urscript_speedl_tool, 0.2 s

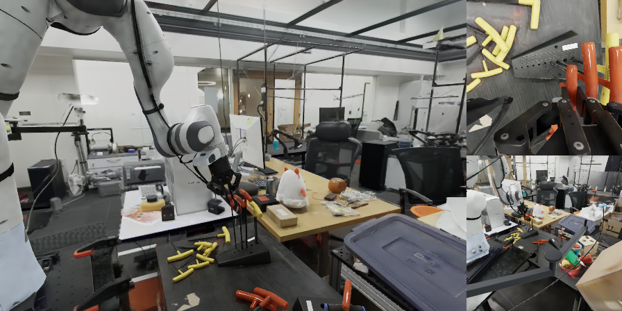R -19 317 780, 26 96 12, 94 -28 18, 13. Camera 570, 0 20 98, 100 2 0

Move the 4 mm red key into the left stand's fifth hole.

speedl(in_tool([-0.001, 0.000, 0.006, 0.00, 0.00, 0.00]), a=5)
rq_move(255)
